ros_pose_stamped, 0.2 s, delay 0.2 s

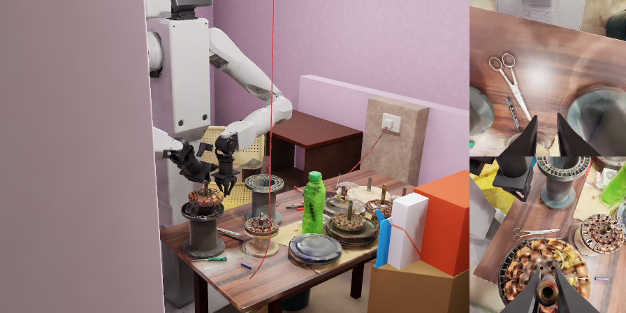R 389 -151 278, -14 66 -73, 98 22 1, 16. L 272 46 129, 0 0 -100, -5 100 0, 21. Camera 1662 -1196 970, -69 64 -34, 68 73 0
right_pose: {position: {x: 0.3892, y: -0.1513, z: 0.2783}, orientation: {x: -0.581, y: -0.728, z: -0.233, w: 0.280}}
right_gripper: {position: 0.0162}
left_pose: {position: {x: 0.2724, y: 0.0464, z: 0.1293}, orientation: {x: -0.025, y: 1.000, z: 0.001, w: 0.001}}
left_gripper: {position: 0.0208}

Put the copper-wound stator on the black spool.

right_pose: {position: {x: 0.3700, y: -0.1578, z: 0.2502}, orientation: {x: -0.582, y: -0.727, z: -0.228, w: 0.283}}
right_gripper: {position: 0.0000}
left_pose: {position: {x: 0.2725, y: 0.0465, z: 0.1294}, orientation: {x: -0.025, y: 1.000, z: 0.001, w: 0.001}}
left_gripper: {position: 0.0219}
